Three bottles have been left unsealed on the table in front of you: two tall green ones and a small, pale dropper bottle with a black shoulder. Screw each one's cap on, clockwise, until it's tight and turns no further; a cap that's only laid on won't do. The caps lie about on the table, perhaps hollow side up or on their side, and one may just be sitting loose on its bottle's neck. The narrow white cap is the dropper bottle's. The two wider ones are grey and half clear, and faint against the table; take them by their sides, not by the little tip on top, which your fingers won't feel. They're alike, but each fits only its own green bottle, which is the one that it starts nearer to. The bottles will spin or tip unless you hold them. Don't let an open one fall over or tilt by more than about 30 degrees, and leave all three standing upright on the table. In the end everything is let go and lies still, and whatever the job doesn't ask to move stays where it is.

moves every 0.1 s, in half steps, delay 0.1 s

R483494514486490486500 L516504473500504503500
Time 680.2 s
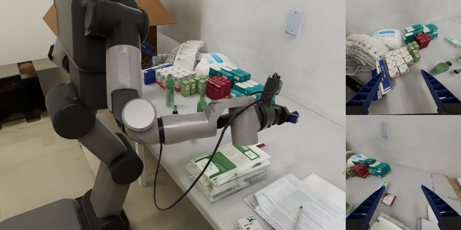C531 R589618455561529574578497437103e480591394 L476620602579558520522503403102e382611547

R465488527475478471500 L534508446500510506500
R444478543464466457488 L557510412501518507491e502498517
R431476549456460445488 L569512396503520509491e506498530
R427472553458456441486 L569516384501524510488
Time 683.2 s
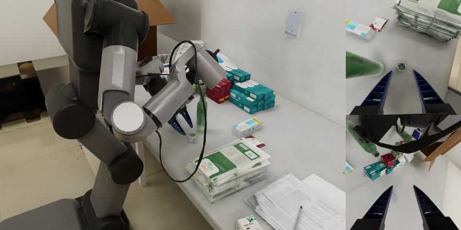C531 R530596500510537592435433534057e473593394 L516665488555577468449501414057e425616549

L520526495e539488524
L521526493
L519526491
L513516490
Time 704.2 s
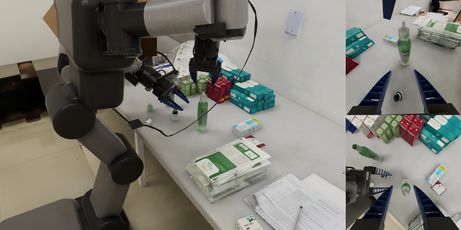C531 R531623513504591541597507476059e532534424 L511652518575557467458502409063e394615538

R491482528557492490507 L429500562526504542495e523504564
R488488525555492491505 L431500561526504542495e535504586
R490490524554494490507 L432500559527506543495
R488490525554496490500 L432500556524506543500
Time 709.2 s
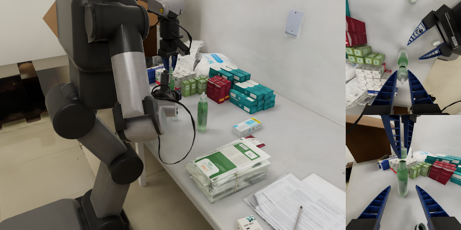C531 R495647545511522597599500489071e479606414 L496628560500600500429500429028e447542599

hold
hold
hold
hold
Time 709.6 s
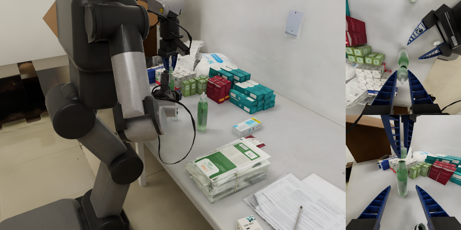C531 R495647545511522597599500489071e479606414 L496628560500600500429500429028e447542599

hold
hold
R501506518 L500502497
R502510537 L500506494
R502510548 L500506494
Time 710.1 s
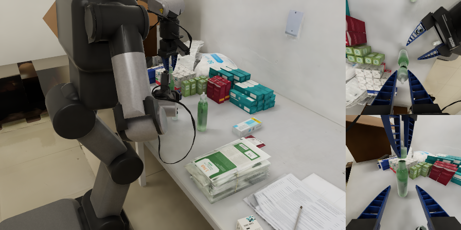C531 R495648548511522597599500489071e479607416 L496629560500600500430500429028e447542598

R503512550 L499506496e506478494
R504512551 L497504497e504472493
R506512552
R503508538
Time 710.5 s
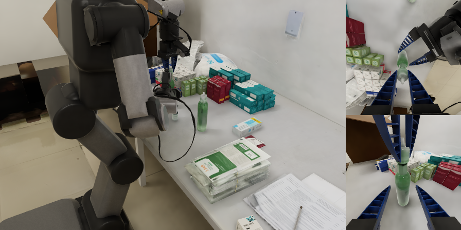C531 R496650558511522597599500489071e480610425 L496630559500600500430500429028e448539598

R501506524
R501504510500498500460
R500500503500498500460 Le502488496
R501500499500500500460 Le502488496
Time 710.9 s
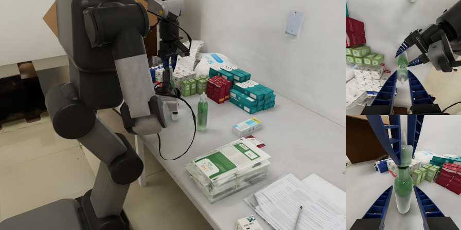C531 R496651562510522597599500490050e481611430 L496630559500600500430500429028e448539597

R500502500500502500460
R500502500500500500460
R501502499500500500460
hold
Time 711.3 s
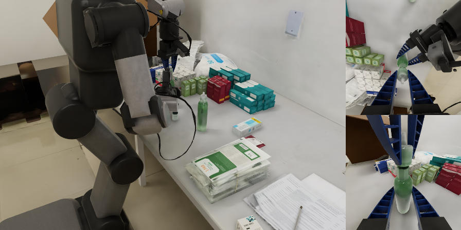C531 R496651562510521597599500490042e481611430 L496629559500600500430500429028e448538597

hold
hold
hold
L500502500
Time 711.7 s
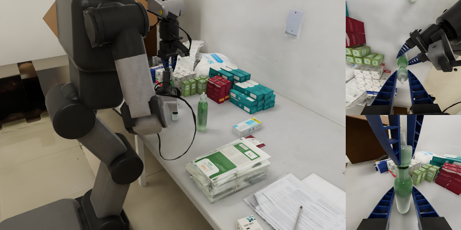C531 R496651562510521597599500490042e481611430 L496630559500600500430500429028e448537597

L500506500501502499490
L500508500
L499510499
L499512499
L497512500
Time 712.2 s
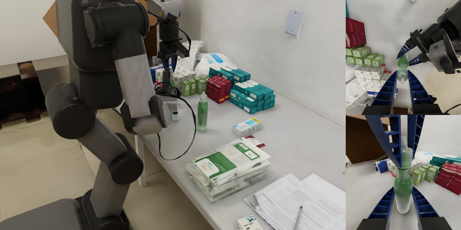C531 R496651562510521597599500490042e481611430 L496631559501600501429501430028e449538597

L499512501e503494497
L500510500e504492496
L500508500
L500508500
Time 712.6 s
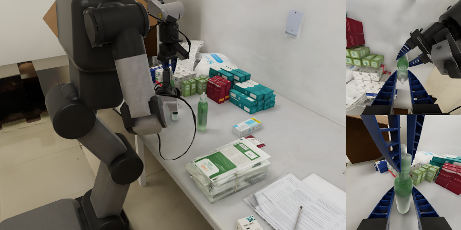C531 R496651562510521597599500490042e481611430 L496633559501600500429501430028e449537596

L500510500
L500512500
L500512500
L500508500
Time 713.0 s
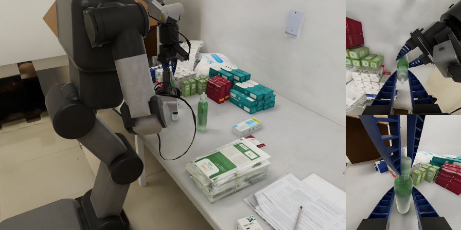C531 R496651562510521597599500490042e481611430 L496634559501600501429501430028e450538596

L499506501
L500504500
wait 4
L500504500
hold
hold
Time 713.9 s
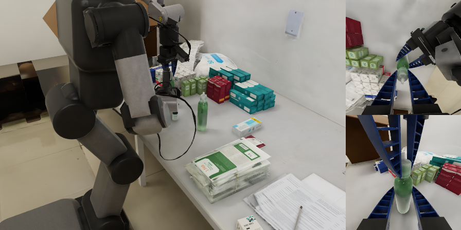C531 R496651562510521597599500490042e481611430 L496635559501600500429501430028e450539596

hold
L500514500500524500490
L500516500500550500490
L497512500500558500490
L497508500499558501490
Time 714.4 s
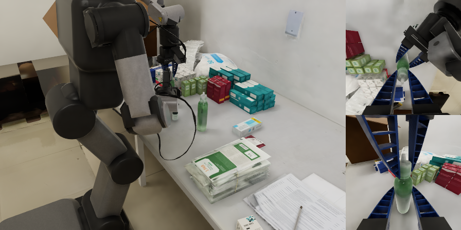C531 R496651562510521597599500490042e481611430 L496636559501600501414501449028e450539596

L494502500499558501490
L494498500500556500490
L497498500500556500490e494512506
L497504500500558500490e496516504
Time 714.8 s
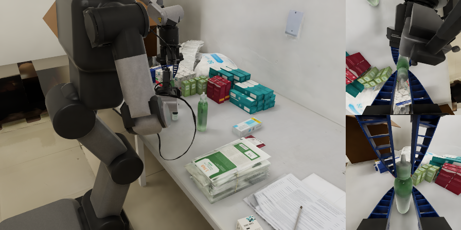C531 R496651562510521597599499490042e481611430 L496636559502600500401501490028e449539597

L497508500500556500490
L497506500501556501490
L500500500500500500490
L500500500500500500490
